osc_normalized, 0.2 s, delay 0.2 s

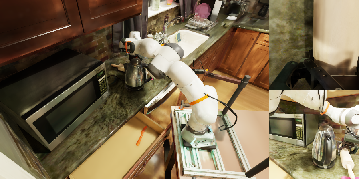R 461 -506 14, 5 17 -98, 28 94 18, 64. Camera 344 591 843, 6 -72 -69, -100 -9 0

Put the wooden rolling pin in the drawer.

[-0.048, 0.000, 0.165, -0.003, -0.032, -0.023, 0.45]
